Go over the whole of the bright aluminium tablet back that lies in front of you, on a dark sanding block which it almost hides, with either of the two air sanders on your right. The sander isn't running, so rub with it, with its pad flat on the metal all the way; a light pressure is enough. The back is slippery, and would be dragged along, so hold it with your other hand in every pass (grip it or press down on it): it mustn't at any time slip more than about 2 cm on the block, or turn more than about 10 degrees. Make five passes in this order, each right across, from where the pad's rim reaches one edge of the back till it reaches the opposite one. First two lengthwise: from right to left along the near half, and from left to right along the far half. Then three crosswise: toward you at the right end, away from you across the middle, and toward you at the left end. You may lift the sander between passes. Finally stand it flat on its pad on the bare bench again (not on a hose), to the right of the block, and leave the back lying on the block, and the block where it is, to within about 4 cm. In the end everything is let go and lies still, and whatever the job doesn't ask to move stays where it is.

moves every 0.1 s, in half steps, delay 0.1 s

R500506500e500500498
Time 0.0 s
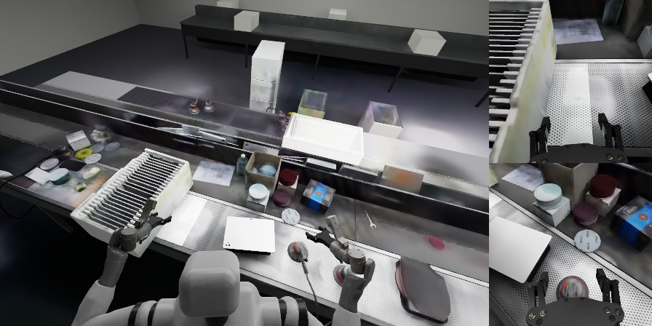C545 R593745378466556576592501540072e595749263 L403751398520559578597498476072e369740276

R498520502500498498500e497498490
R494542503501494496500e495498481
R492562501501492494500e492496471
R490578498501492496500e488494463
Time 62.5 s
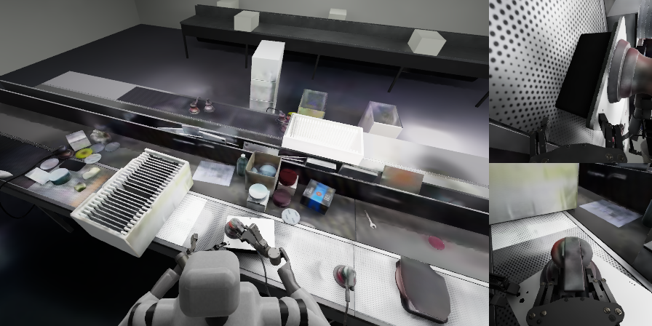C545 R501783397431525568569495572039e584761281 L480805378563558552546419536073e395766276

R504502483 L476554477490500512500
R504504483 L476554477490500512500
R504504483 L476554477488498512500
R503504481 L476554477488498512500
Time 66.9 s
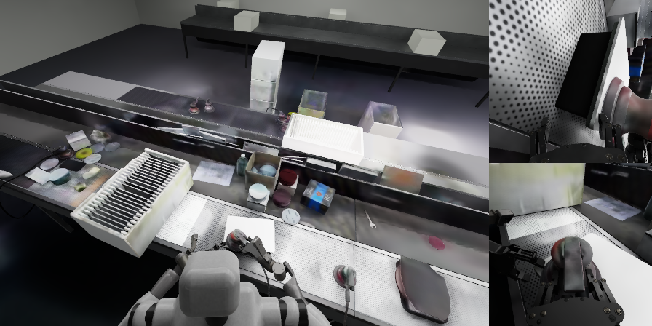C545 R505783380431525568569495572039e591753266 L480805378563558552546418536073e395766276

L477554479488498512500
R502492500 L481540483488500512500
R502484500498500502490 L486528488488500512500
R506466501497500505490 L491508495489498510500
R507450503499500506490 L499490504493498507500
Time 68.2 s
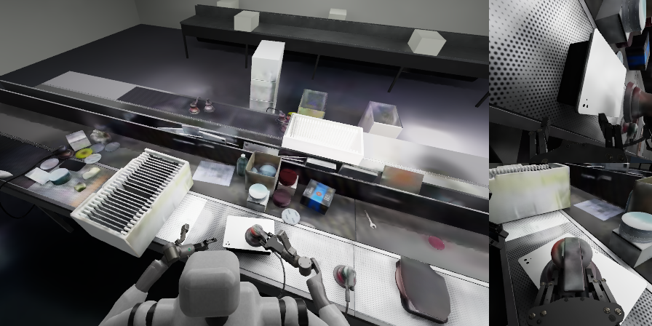C545 R535770382430525567569501572039e600740260 L464787377560564547562425522073e383757280

R620492502502510500490 L461458510514514510500e479476507
R615492497502516500490 L469464509511510508500e486484504
R605492488500520500490 L481476505507508505500
R603492483502524500490 L488484504505506503500
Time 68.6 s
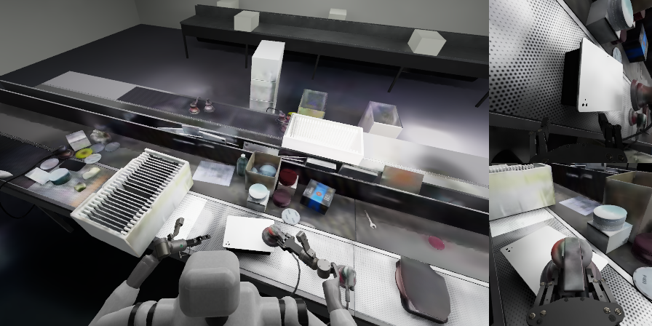C545 R558770382436526572575501567039e601736255 L457779379560564547569428509073e378752281

R596490477502526502490 L494492503
R591492476500526502490 L498496502
R589500476502528500490
R589508476502530500490
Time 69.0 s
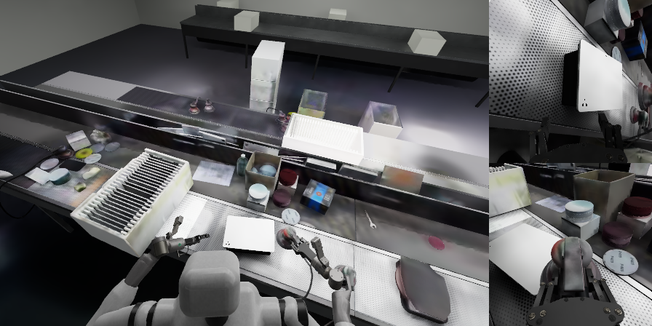C545 R576769377449526582585501552039e596735246 L456778380560564547570429507073e377751282

R574534479500530500490
R558554483502530500490
R530572487502524502490
R511576494502520502490 Le508510497
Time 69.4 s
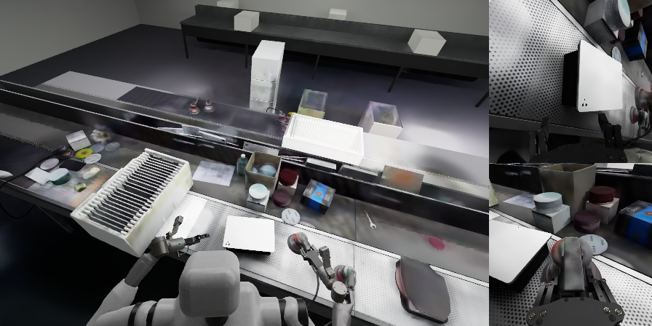C545 R590779373468526591594500533039e589737240 L456778380561564547570429507073e377751282

R502568498502516502490 Le510510497
R500564500502514502490
R500554502502510502490
R501548504502508502490
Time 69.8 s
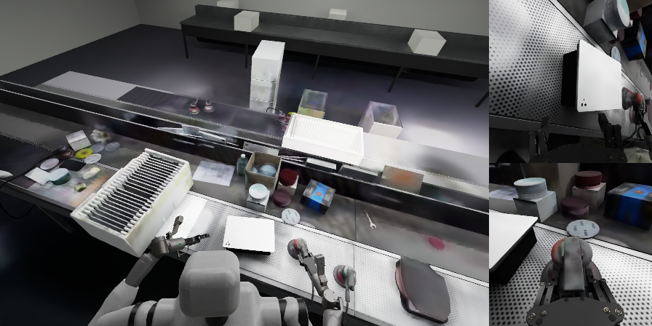C545 R590796372479527594598501521039e583743240 L456777380561564547570429507073e378752282

R503536506
R501530504
R501520504
R501514504
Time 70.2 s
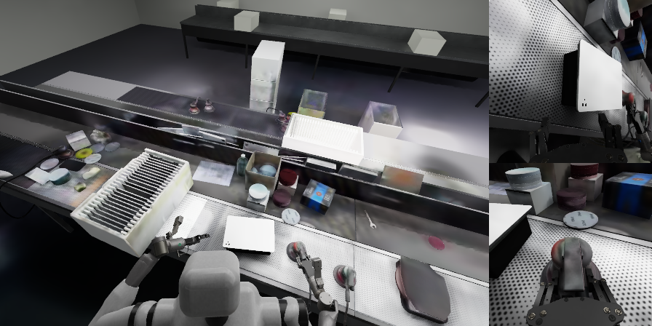C545 R590803372481527595598501519039e581747242 L456777380561564547570429507073e378752282

R503508504
R502510502
R504508499
R504506499
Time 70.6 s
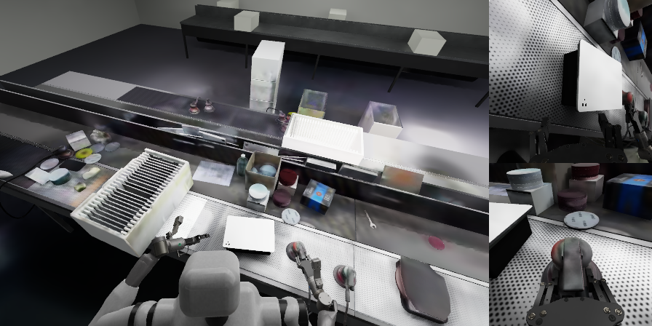C545 R590804372481525595598500520039e581748243 L456777380561564547570429507073e378752282

R504506499
R504506499
R504506499
R504506499
R504506497
R504506497
R504506497498500500534
R504506497498500500534
R504504497500500500530
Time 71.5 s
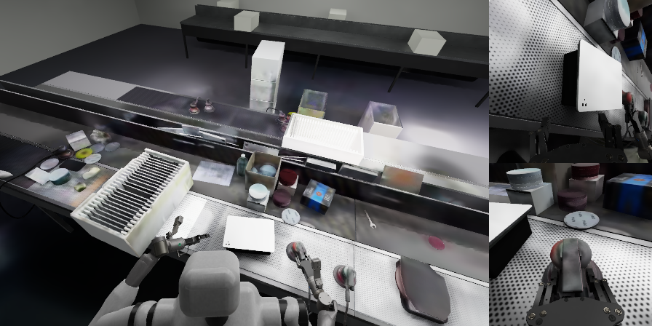C545 R590804372481525595598500520062e581748243 L456777380561564547570429507073e378752282

R502504498500500500511
hold
hold
hold
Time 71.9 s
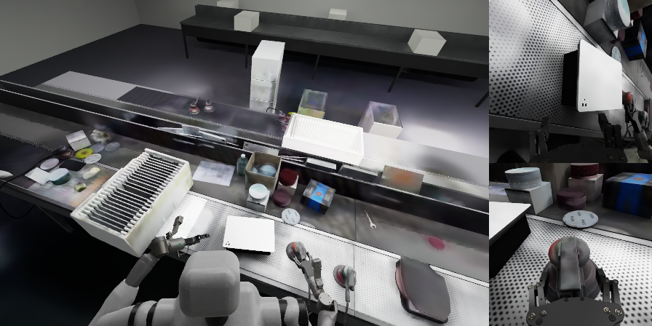C545 R591804372481525595598500519072e581748243 L456777380561564547570429507073e378752282

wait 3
R500494498
R499488496
R502470490
R506458483
R507444479491500497500
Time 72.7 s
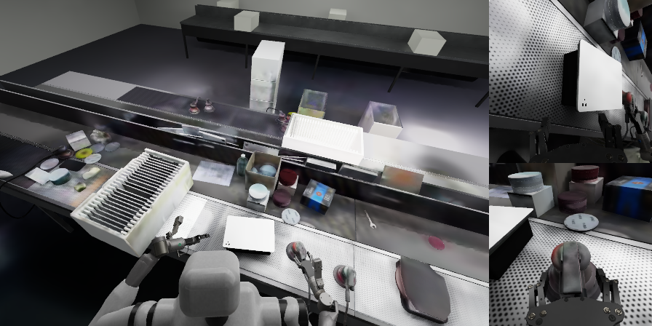C545 R591800371481524595598501520072e581746241 L456777380561564547570429507073e378752282

R507434477487500496500
R505428479485500496500
R505434479483500496500
R504444483487498496500
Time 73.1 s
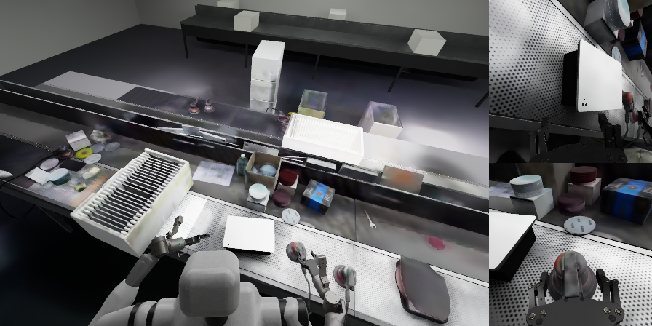C545 R592787367482533593598501519072e583736234 L456777380561564547570429507073e378752282

R502454488489498496500
R501472492491500497500
R501480494495500497500
R501492496
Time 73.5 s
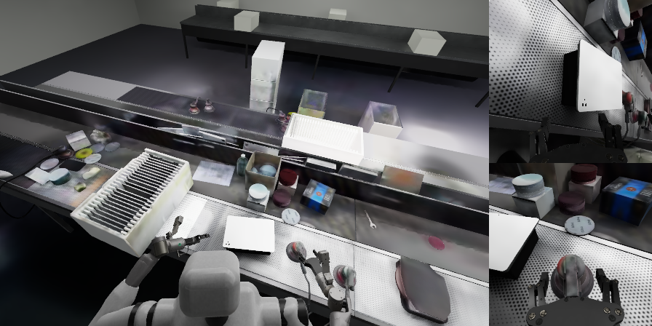C545 R592779365482539590598501520072e584730231 L456777380561564547570429507073e378752282

hold
hold
hold
hold
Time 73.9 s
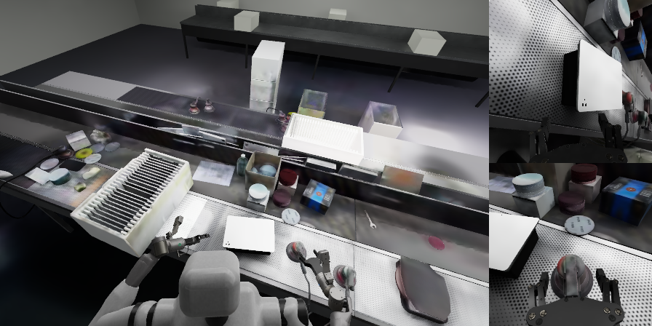C545 R592779365482540590598500520072e584729230 L456777380561564547570429507073e378752282

hold
hold
hold
hold
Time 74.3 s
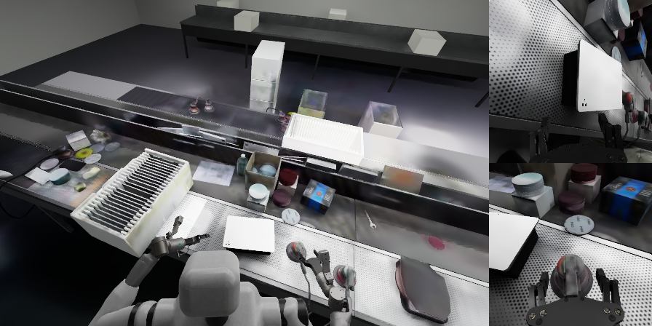C545 R592779365482540590598500520072e585729230 L456777380561564547570429507073e378752282

hold
hold
hold
hold
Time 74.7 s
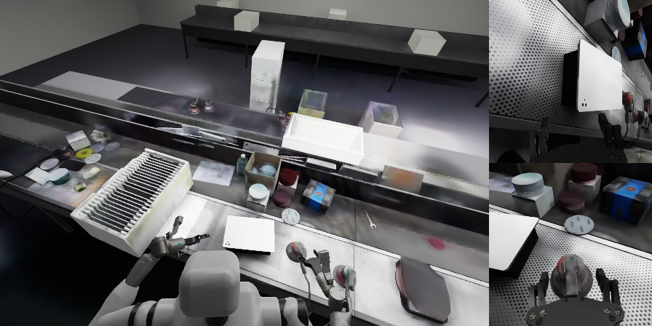C545 R592779365482540590598500520072e585729230 L456777380561564547570429507073e378752282

hold
hold
hold
hold
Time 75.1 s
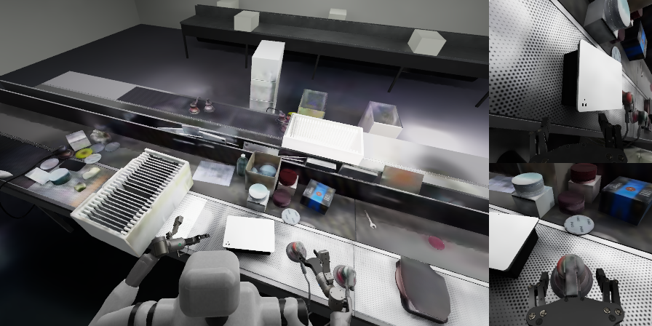C545 R592779365482540590598500520072e585729230 L456777380561564547570429507073e378752282

done
